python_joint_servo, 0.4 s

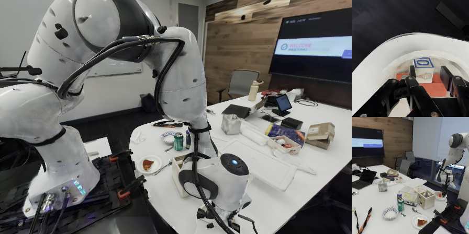R joints -37 45 -4 -123 12 166 -89, 379 -352 47, -2 2 -100, -59 81 2, 43. Camera 126 -511 649, 46 77 -44, 86 -52 0
arm.servo_j([-0.648, 0.788, -0.076, -2.154, 0.210, 2.906, -1.553])
arm.gripper.move(0.043)

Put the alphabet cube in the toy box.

arm.servo_j([-0.676, 0.819, -0.051, -2.136, 0.213, 2.943, -1.583])
